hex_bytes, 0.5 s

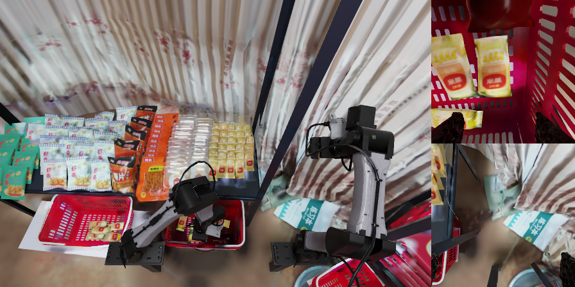R 380 663 428, -2 89 46, 100 1 1, 94. L -52 1187 278, -10 99 -5, -10 -6 -99, 56. Camera 1415, 2 83 56, 100 -2 0

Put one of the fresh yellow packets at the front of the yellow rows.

8008008008008008000007EC8018ED7898427E5668
